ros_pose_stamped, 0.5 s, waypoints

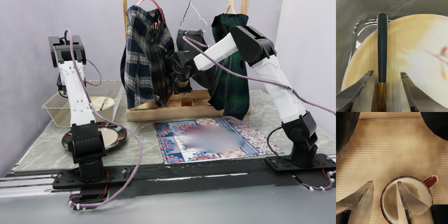R 498 -17 89, 87 -8 -48, -2 -99 12, 27. L 586 467 58, 93 1 -36, 2 -100 1, 28. Camera -544 151 439, 91 -9 -39, -10 -99 0
right_pose: {position: {x: 0.4976, y: -0.0169, z: 0.0895}, orientation: {x: 0.861, y: 0.021, z: 0.506, w: 0.056}}
right_gripper: {position: 0.0267}
left_pose: {position: {x: 0.5861, y: 0.4668, z: 0.0581}, orientation: {x: 0.825, y: 0.009, z: 0.565, w: 0.000}}
left_gripper: {position: 0.0277}

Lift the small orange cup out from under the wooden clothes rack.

right_pose: {position: {x: 0.4974, y: -0.0189, z: 0.0852}, orientation: {x: 0.862, y: 0.023, z: 0.502, w: 0.060}}
right_gripper: {position: 0.0259}
left_pose: {position: {x: 0.5881, y: 0.4675, z: 0.0614}, orientation: {x: 0.824, y: 0.010, z: 0.566, w: -0.002}}
left_gripper: {position: 0.0284}
